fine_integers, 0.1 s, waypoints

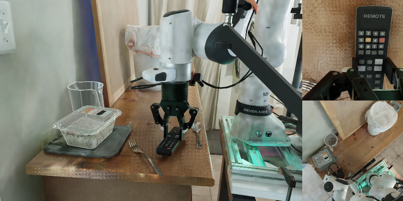R 277 306 34, 0 -1 -100, -98 19 0, 42. Camera 215 1003 356, 17 -94 -29, -98 -18 0
27715,30599,3393,19975,-24162,35,4204

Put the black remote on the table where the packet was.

30019,23240,8486,20316,-23971,41,214
